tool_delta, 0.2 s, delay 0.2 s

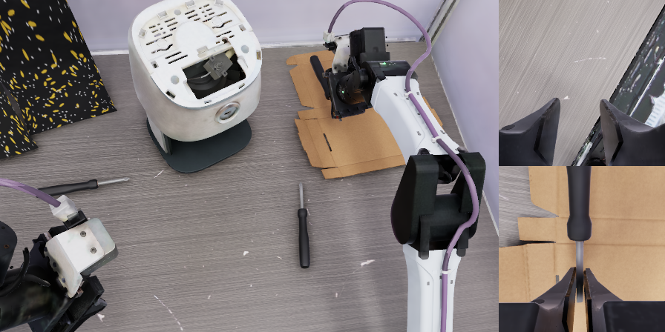R 242 818 582, -12 86 50, 96 -2 28, 6. L -158 607 146, 59 68 43, 59 -1 -80, 41. Camera 866, 6 88 47, 100 -7 0

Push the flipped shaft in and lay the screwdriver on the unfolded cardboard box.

R484504529501494505494 L500500500500500500501
